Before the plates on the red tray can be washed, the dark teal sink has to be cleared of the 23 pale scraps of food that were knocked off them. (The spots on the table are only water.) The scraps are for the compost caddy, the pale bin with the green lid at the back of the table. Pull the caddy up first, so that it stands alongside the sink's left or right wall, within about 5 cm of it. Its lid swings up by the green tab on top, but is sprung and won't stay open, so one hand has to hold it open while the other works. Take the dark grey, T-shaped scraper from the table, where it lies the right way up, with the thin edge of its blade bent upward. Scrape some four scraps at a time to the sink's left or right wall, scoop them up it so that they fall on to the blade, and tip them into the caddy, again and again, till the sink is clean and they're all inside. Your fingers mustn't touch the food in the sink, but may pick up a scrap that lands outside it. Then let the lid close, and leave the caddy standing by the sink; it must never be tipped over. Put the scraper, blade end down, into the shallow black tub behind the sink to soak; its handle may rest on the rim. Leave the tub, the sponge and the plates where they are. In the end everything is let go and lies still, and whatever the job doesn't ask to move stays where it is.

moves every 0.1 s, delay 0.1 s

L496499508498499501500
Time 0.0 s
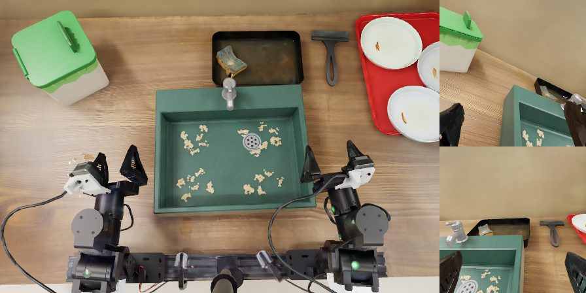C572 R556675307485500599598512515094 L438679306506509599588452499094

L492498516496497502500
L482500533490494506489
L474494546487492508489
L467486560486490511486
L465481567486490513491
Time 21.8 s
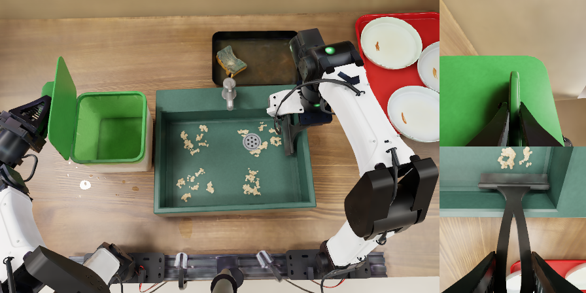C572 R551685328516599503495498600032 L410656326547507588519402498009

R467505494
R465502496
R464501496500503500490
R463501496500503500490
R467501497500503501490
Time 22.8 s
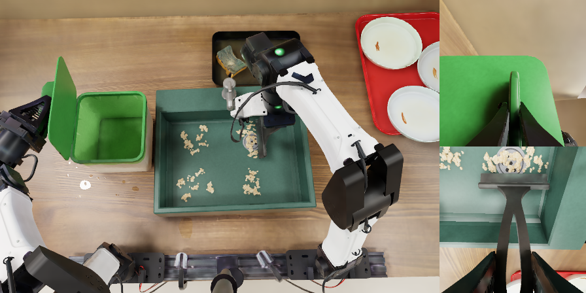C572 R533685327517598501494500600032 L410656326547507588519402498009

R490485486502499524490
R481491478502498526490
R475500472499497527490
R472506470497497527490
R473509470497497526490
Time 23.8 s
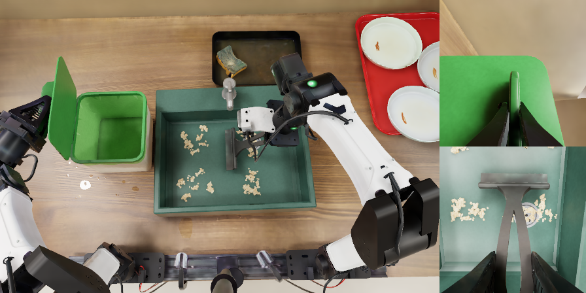C572 R525691317472596501496497600032 L410656326547507588519402498009

R495498491499499505490
R495497492500499505490
R496496492500499505490
R496497492500500504490
R497497493500500503490
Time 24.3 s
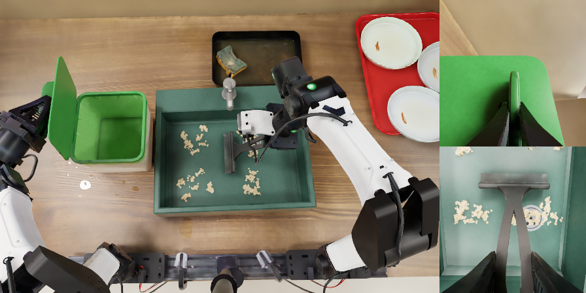C572 R524692316470595500495498600032 L410656326547507588519402498009

R497498496
R498499498
hold
hold
hold
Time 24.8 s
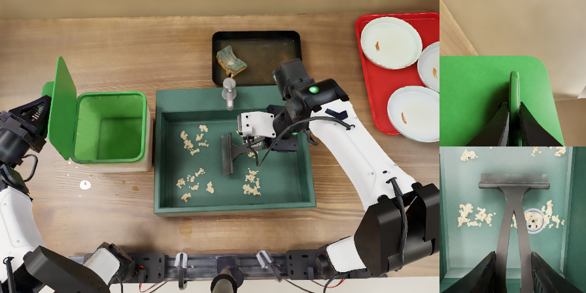C572 R524691315468595500495498600031 L410656326547507588519402498009

hold
R495505501500501501490
R489511502
R486515499497501501490
R483518495495500500490
R488517495494500500490
R493515495494500499490
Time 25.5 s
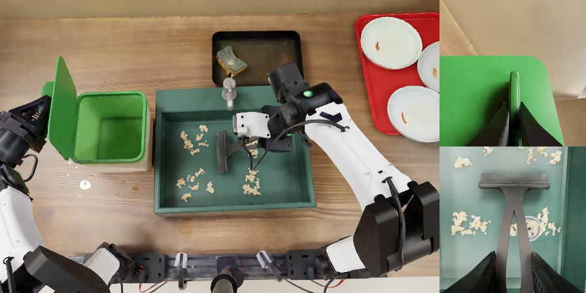C572 R520693316465594503496496600031 L410656326547507588519402498009

R489512496495502499490
R482510498496502499490
R469510497496502498490
R460509498496502498490
R455506501497502498490
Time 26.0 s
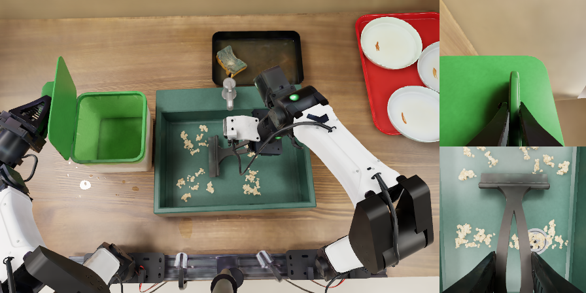C572 R513695314465594500496499600031 L410656326547507588519402498009

R454505503498502498490
R459505505499503497490
R462506505500503497490
R469506506500503497490
R473506506500503497490
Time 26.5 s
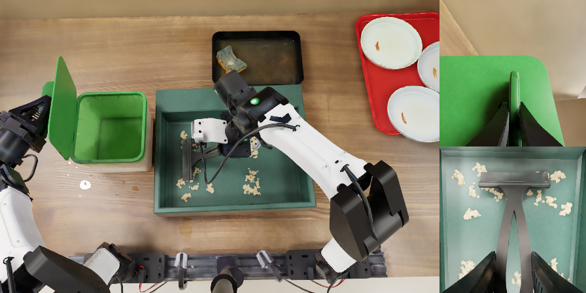C572 R496696312464593498494500600031 L410656326547507588519402498009

R477504506500503497490
R478501506500502497490
R479499506501501497490
R481497505501501497490
R488500504501501497490
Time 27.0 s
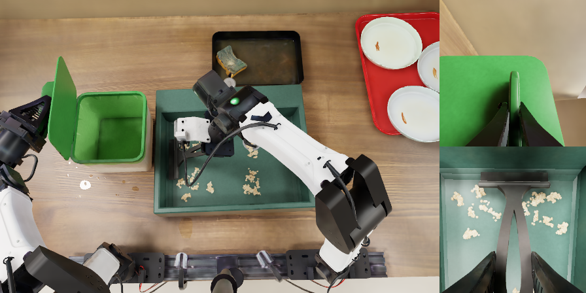C572 R488694313464593498495500600031 L410656326547507588519402498009

R493503504500501497490
R494500504501501498490
R493495504501500500490
R495494504502499505490
R496493505502499511490
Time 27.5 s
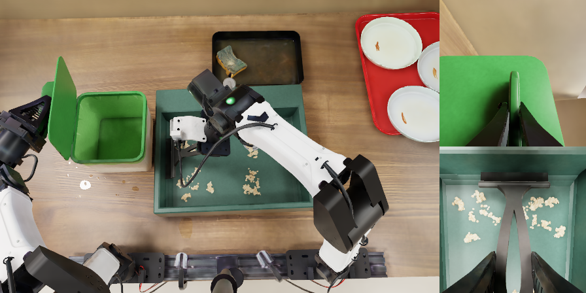C572 R486693313464593499496500600031 L410656326547507588519402498009

R501495504501498517490
R503494502500498523490
R505495499499497527490
R505495495498495530490
R509491490496494531490
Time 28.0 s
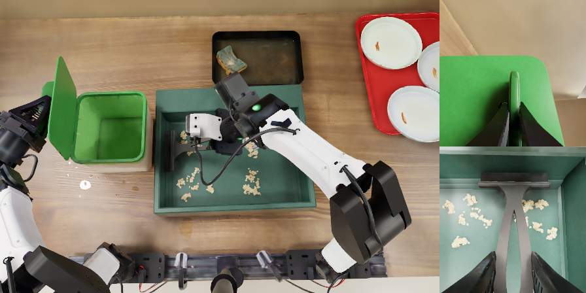C572 R490696316445583503498495600031 L410656326547507588519402498009

R513488485494494531490
R514474488493495525490
R513464493494496519490
R502448508497497513490
R493436522501498510490
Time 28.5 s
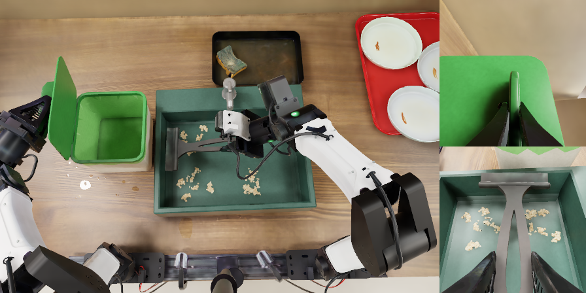C572 R498691313423564497499504600031 L410656326547507588519402498009

R469440533506498508490
R452459533506499505490
R440488523499500500490
R434503517496501496490
R436506520500501495490
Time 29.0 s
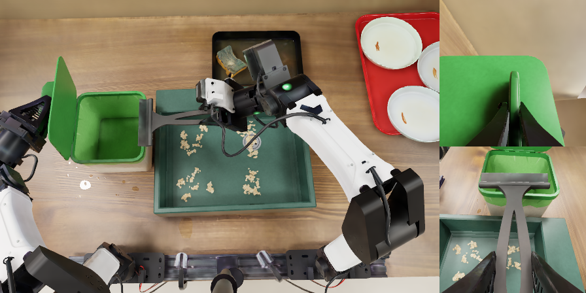C572 R483672323417556498495496600031 L410656326547507588519402498009

R437504525507501494490
R457503524520499493490
R476502521531496493490
R490501519539494492490
R495500517544492491490
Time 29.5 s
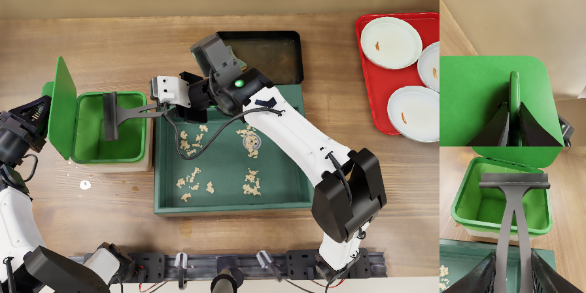C572 R464671329419559506490477597031 L410656326547507588519402498009

R498501509543492489490
R499497505543491489490
R500496502534493491490
R501499501526495492490
R502501501516498494490
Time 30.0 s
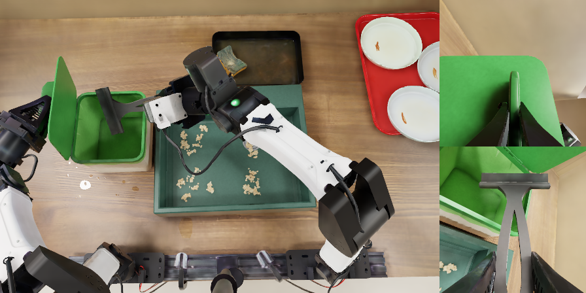C572 R462671332422557525477436573031 L410656326547507588519402498009

R501501501510499495490
R503499498498503496490
R505497494489505496490
R507489490476510497490
R505474492469514500490
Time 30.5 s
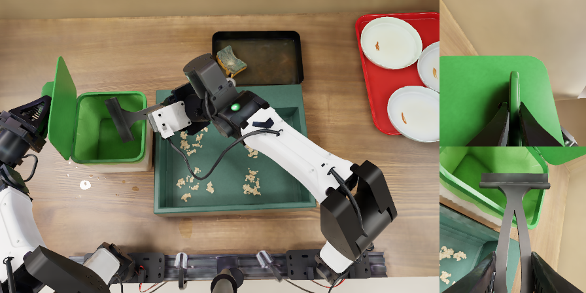C572 R465675329428565522470441575031 L410656326547507588519402498009

R513467493465516503490
R522472494463517504490
R544487492466515502490
R559495487472513500490
R568500486480510497490
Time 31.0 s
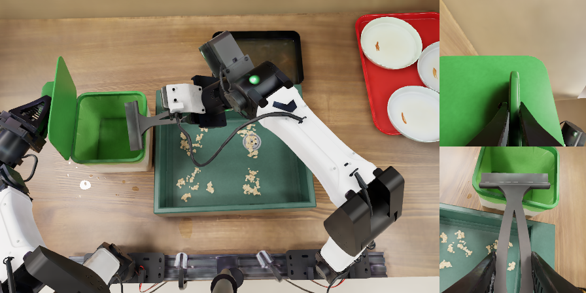C572 R479667322433574504486483598031 L410656326547507588519402498009

R570500485487507494490
R562509491495503489490
R556521497500500484490
R552530501503498480490
R553534502504497477490
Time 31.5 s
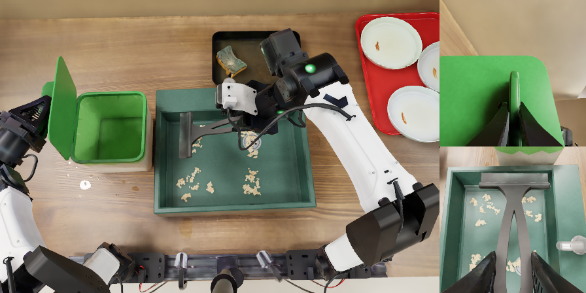C572 R506670318443582498498501600031 L410656326547507588519402498009

R549533505505498478490
R544532506504498480490
R530532512503498485490
R520532519503498491490
R512532518501498494490
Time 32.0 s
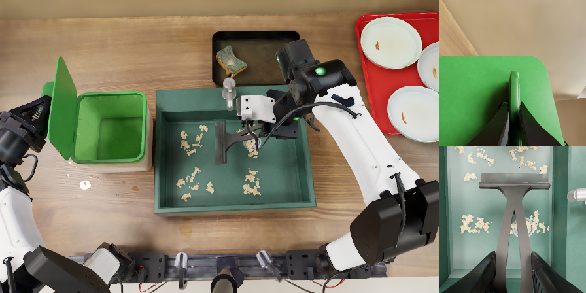C572 R521682320461592501497498600031 L410656326547507588519402498009

R509535513497499494490
R506528506495499495490
R505519503496499496490
R505513503498499496490
R505512502498499497490
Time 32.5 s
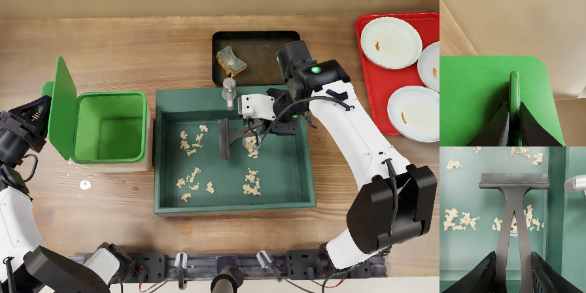C572 R522688324463593501497497600031 L410656326547507588519402498009

R505512502498499497490
R505512502498499497490
R504510502498499497490
R502506501
R501502501
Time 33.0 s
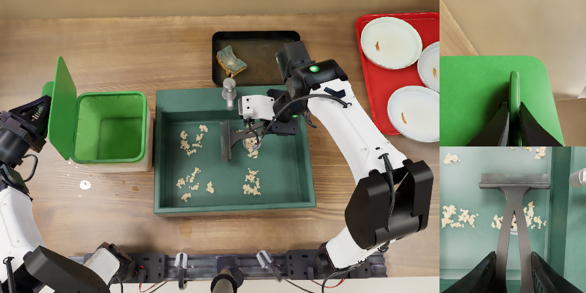C572 R523691324465594499496499600031 L410656326547507588519402498009

hold
hold
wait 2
R494505503
R489511505500501500490
R486516506499501500490
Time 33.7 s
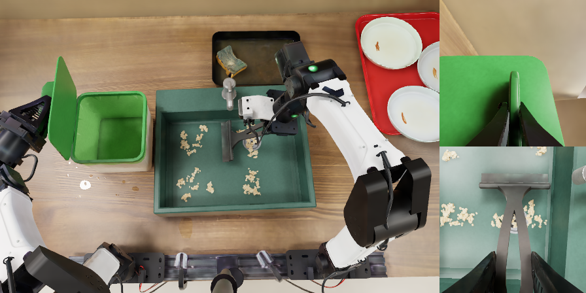C572 R523692325466594499495499600031 L410656326547507588519402498009

R483518501497501499490
R487513498497501499490
R491507497
R495503498
R496503498
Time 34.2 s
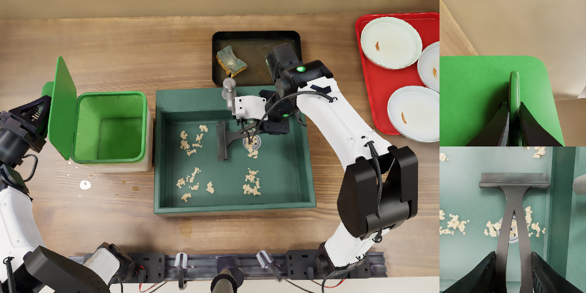C572 R520696326467594498495500600031 L410656326547507588519402498009

R496503498
R496503498
R497503498
R498503499
R500503499
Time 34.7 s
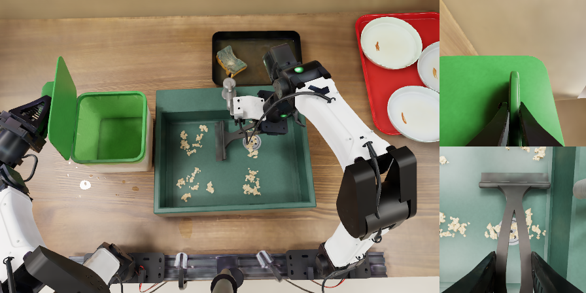C572 R519696326467594498496500600031 L410656326547507588519402498009

R500503499
R500503499
R500503499
R501503499
R501502499
R501502499
R501502499
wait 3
R492500499499501499490
R484498499499502497490
R469497499499502497490
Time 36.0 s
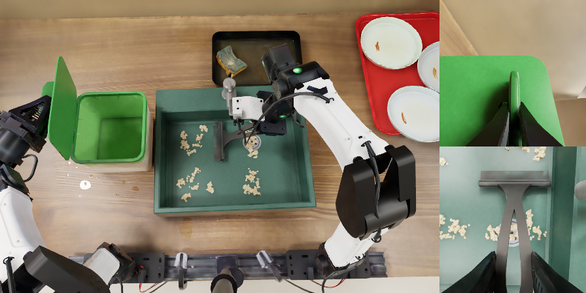C572 R518697326467594498497501600031 L410656326547507588519402498009

R459495501
R455493502
R455490503
R458489504502502501490
R461489504502501502490
